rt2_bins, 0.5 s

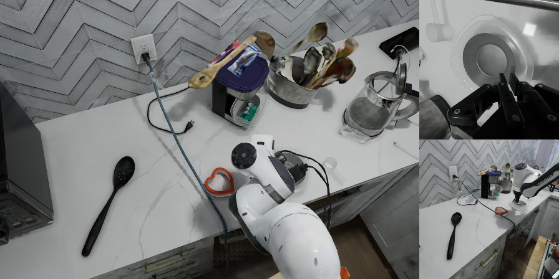R 403 -272 77, 5 -47 -88, -6 88 -48, 14. Camera 68 146 1138, 44 -23 -87, -46 -89 0

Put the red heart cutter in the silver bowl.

0 170 197 135 200 132 110 151
